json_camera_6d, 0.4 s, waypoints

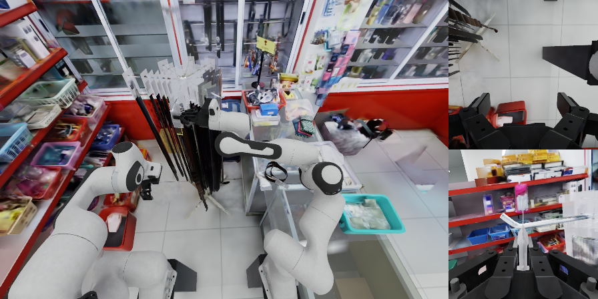R -213 -153 804, -98 -13 13, 18 -68 71, 9. L -356 202 884, 3 64 76, 4 76 -64, 85. Camera 1125, -1 -62 -78
{"right": {"position": [-0.213, -0.153, 0.804], "rotation": [0.005, -0.724, -0.690, 0.180, -0.678, 0.713], "gripper": 0.009}, "left": {"position": [-0.356, 0.202, 0.884], "rotation": [0.999, -0.047, 0.005, 0.039, 0.764, -0.644], "gripper": 0.085}}

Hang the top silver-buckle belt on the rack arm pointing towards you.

{"right": {"position": [-0.216, -0.162, 0.817], "rotation": [0.015, -0.650, -0.760, 0.161, -0.749, 0.643], "gripper": 0.000}, "left": {"position": [-0.356, 0.202, 0.884], "rotation": [0.999, -0.047, 0.005, 0.039, 0.764, -0.644], "gripper": 0.085}}
